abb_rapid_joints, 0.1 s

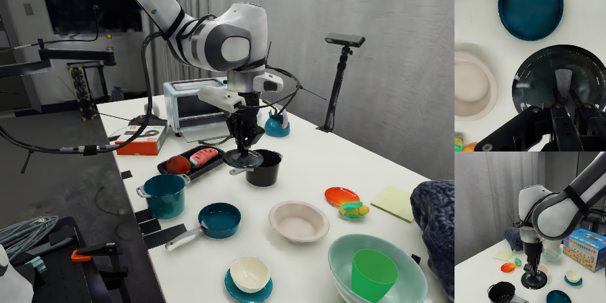R joints 17 17 -5 -119 1 136 2, 566 120 173, -2 -1 -100, -17 99 -1, 12. Camera 237 -435 519, 40 78 -47, 89 -45 0
MoveAbsJ [16.8,16.9,-4.8,-119.4,1.1,136.1,2.0], vmax, fine, tool0;
g_MoveTo 12.0;

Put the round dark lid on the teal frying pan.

MoveAbsJ [15.1,13.7,-5.0,-133.5,1.7,148.0,-2.5], vmax, fine, tool0;
g_MoveTo 0.2;
